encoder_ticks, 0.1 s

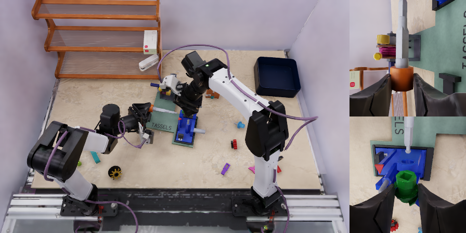R joints 32 115 103 -64 -22 -44, 333 -45 134, -1 44 -90, 98 -16 -10, 32. L joints -18 94 25 50 38 87, 354 104 103, 50 -83 -26, -36 7 -93, 30. Camera -154 12 966, 48 -1 -88, 0 -100 1
2413,3352,3221,1322,1797,1543,32,1838,3119,2333,2616,2486,3037,30

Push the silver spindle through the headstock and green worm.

2421,3373,3251,1276,1829,1551,0,1838,3119,2333,2616,2486,3037,0
